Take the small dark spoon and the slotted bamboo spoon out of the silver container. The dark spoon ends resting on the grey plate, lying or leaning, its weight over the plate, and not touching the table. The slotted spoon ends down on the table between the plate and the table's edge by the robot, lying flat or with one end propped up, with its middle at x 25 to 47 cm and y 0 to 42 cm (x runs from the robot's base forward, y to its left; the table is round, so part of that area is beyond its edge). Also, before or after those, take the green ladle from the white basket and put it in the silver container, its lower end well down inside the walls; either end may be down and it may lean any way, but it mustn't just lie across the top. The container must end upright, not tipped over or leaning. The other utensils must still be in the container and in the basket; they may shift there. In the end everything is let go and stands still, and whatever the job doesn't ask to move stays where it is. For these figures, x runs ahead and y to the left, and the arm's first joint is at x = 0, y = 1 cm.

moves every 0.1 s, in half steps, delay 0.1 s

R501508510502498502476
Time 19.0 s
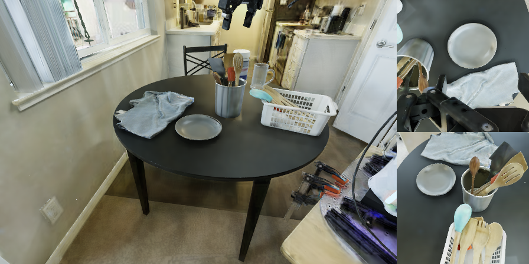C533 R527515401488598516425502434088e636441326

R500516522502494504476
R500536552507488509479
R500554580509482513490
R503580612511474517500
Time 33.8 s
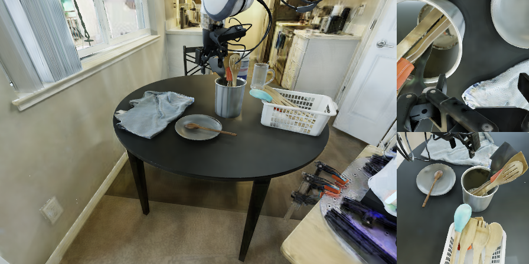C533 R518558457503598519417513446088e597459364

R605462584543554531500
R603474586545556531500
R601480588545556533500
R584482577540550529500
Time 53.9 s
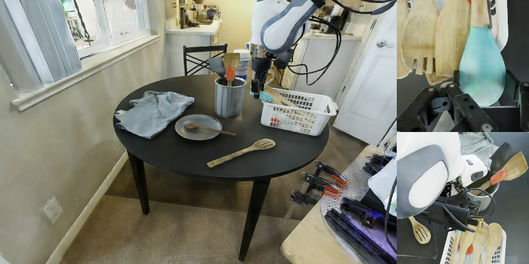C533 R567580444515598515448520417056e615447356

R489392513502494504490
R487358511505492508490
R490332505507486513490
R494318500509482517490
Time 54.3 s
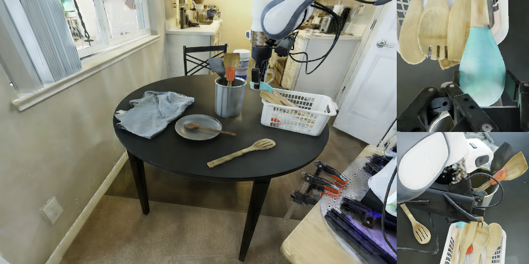C533 R565567446513598516450520416056e620445353

R498314496510480519490
R502316494510478519490
R486332497509480517490
R468350503509482517490
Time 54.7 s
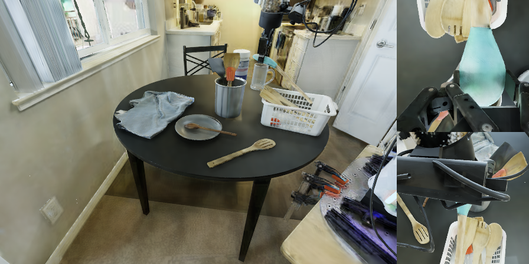C533 R564541447503598521456520412056e634442344

R431382516507486513490
R400410528505490512490
R361438543503494510490
R334456555503496508490
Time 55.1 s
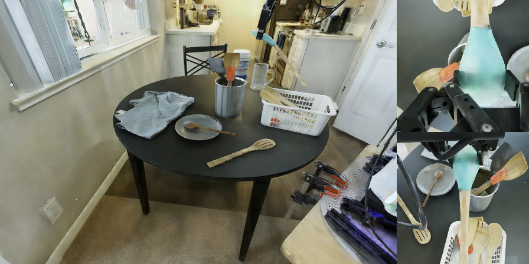C533 R557522449493596526460522411056e638441341

R319468565
R313474571502498504490
R317472575504500504490
R324468576505502508490
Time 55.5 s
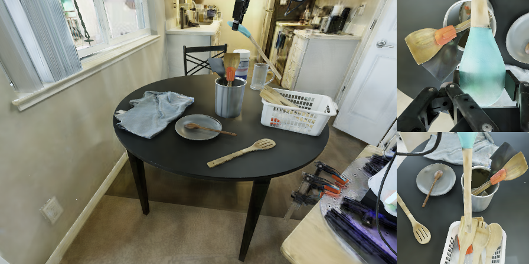C533 R534516455489595528462522410056e623444349

R353462572505508516490
R381456570506512526490
R431454564507518540490
R471452561510522551490
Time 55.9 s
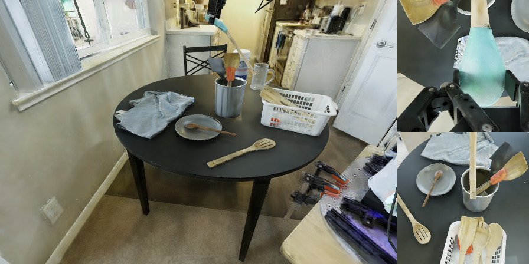C533 R514512463482593531458521412056e610449356

R502466550510524553490
R523482532508522550490
R525498508505516536490
R520504494502510526490
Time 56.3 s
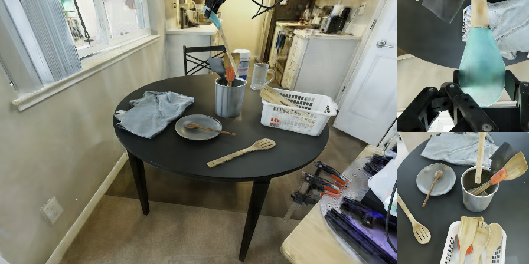C533 R513508473465586538446514417056e612449357

R511502487501506518490
R505498490501504512490
R501494492503502510490
R500492494503502508490
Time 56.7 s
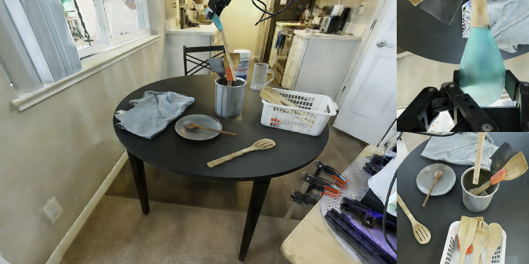C533 R515509472461584539443511419056e615447355

R498492494503502508490
R498492494503502508490
R498494494500502506490
R500496494
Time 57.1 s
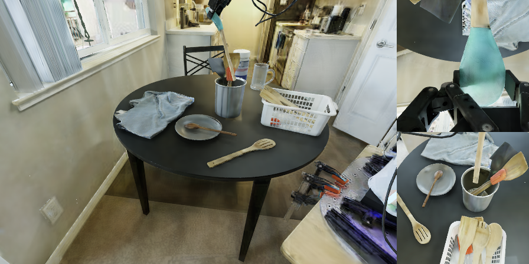C533 R515508472460582540442511419056e616447355

R498498496
hold
hold
hold
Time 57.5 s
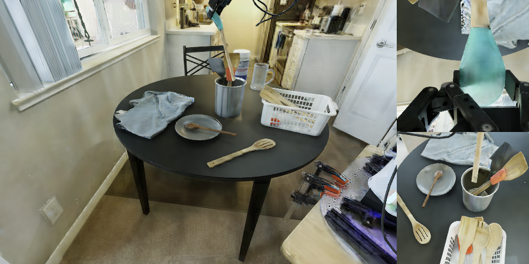C533 R515508471459582540442510419056e617446354

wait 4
R500510504
R498518504500500498490
R496542504500500494490
R493564507497500492490
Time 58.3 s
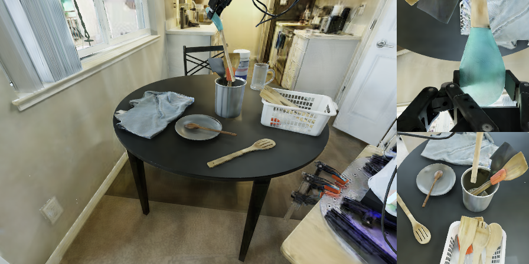C533 R515509471459582539441509419056e616447354

R489594511497500490490
R485618513497500486490
R483630515497500486490
R483632515497500484490
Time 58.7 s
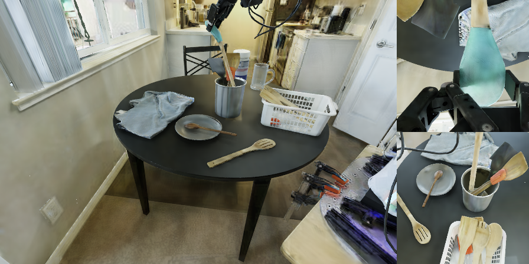C533 R514522470463585537442510419056e612448356

R485626515497500486490
R487616515499500486490
R487602517499500488490
R489590517499500488490
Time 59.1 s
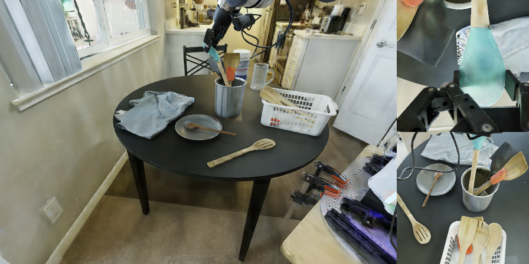C533 R513544471469589534443511419056e605453361

R489570517499500490490
R489556519501500492490
R489538519502500494490
R489526519502500494490
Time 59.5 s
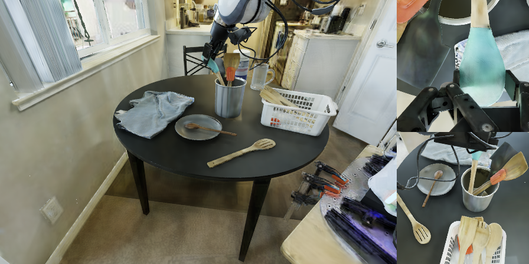C533 R512553471472590533443512419056e601456364

R491514517
R491508517
R493504517
R493502517
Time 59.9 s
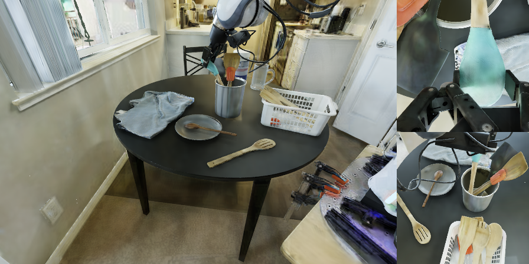C533 R512555471473590533443513419056e600457365

R493502517
R493502517
R495504514
R497504510
R500504506
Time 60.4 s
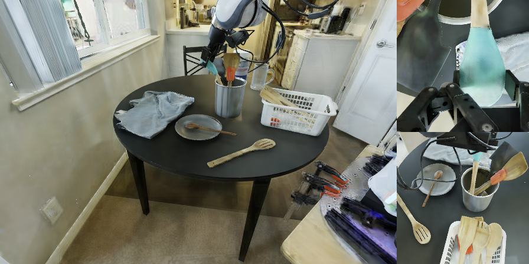C533 R511555472474590534443514419056e599458365

hold
hold
hold
hold
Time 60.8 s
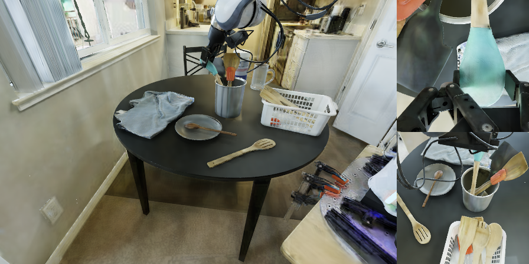C533 R511556473474590534443514419056e598459366

hold
hold
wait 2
R502498498500500500531
R502498498500500500531
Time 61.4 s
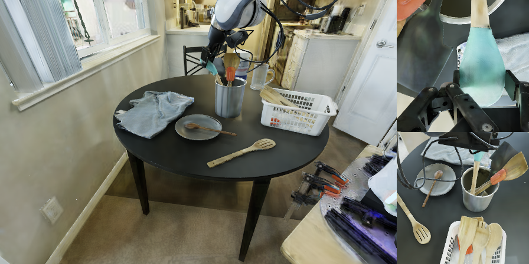C533 R511556473474591534443514419056e599459366

R502498498500500500531
R502498498500500500523
R502498498500500500514
hold
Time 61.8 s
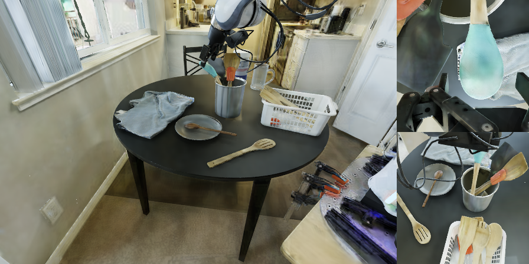C533 R511556473474590534443514419086e599459366

hold
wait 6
R504490494
R507480491
R513450483
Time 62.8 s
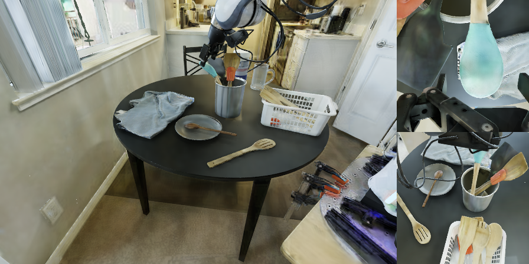C533 R511555473474590534443514419088e599458365

R520426474
R526408468
R529400462
R527420464
